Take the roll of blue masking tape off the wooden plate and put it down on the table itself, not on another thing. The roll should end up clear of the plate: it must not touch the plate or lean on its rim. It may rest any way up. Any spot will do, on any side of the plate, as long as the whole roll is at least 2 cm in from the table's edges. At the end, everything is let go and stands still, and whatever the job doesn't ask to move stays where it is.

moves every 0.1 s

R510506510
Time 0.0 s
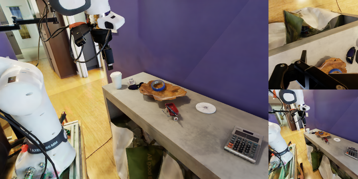C527 R466550414496596529466472590084e366477334

R520511519500499499500
R520511520
R525514526500498499500
R529516531500497498500
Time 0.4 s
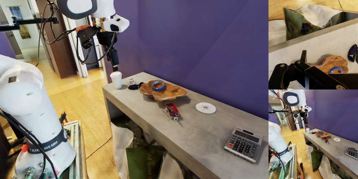C527 R472554418498596528465473590084e372473337

R533517536501497498500
R526514530501497499500
R528515531501497499500
R530516532501496498500
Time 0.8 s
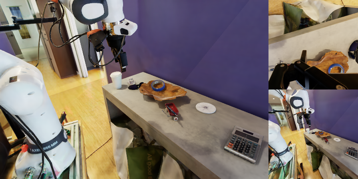C527 R479558425499596527463474589084e382466343

R533517536501496497500
R527515530501496498500
R528516532501496498493
R530517533501496497493
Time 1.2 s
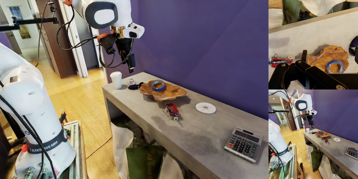C527 R487563432501596527460476589079e393462350

R533519536502496496495
R526516530502497497500
R527518531501497497490
R529518532501496497490
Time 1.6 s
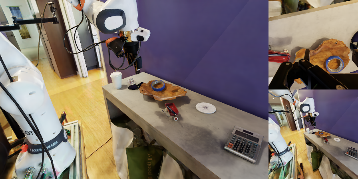C527 R495568440504596527458477588070e404460357

R533519535501496496494
R527516529501496497500
R529519530501496497491
R531520530501496496491
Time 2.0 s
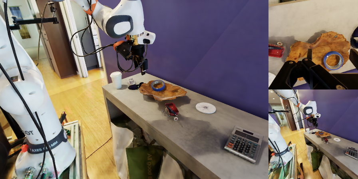C527 R501573447505596528456477587066e413460364

R534522533500496495492
R527518527500496496500
R528520529500496496491
R530521530500496496491
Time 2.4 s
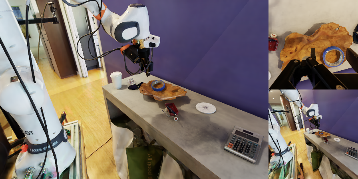C527 R510579455507596528453478585052e424462371

R533523532500496495494
R527519527500496496500
R528521528500497496491
R529523529500497496491
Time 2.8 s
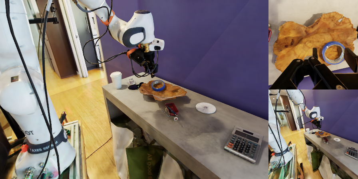C527 R517585462509595528450480584045e434466378

R532525532500497496491
R526520527500498497500
R527523528500498497492
R528524528500499496492
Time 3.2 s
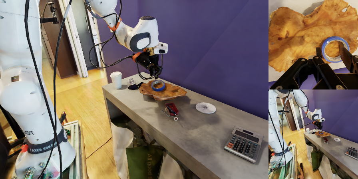C527 R524592469510595528447481582035e443471384

R529525528500499496495
R526523525500499497500
R523521522
R521517518
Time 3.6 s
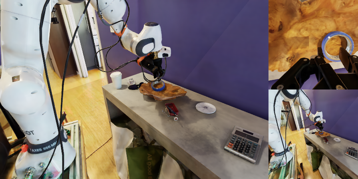C527 R529599476511595529445482582032e450477389

R518514515
R516511513
R513509511
R511507509
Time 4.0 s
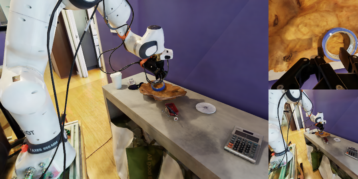C527 R533603479511595529445482581032e453481392

R510506508
R510506507
R510506507
R509505506
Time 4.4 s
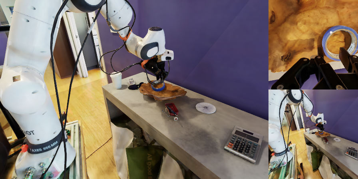C527 R534605481511595529445481581032e455483394

R507503504
R506501502
R505499501
R504499501500501497500
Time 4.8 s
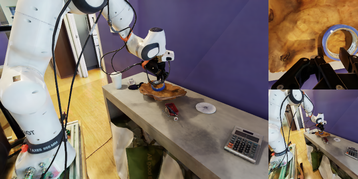C527 R535605481511595529445482581032e456484394

R504499500
R502499500
hold
hold
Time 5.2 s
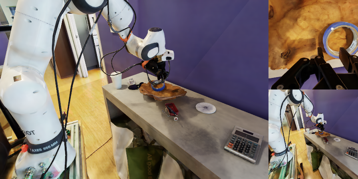C527 R536605482513595529445483582032e455484395

hold
R499500498
R499501498
R499500498
R499500499
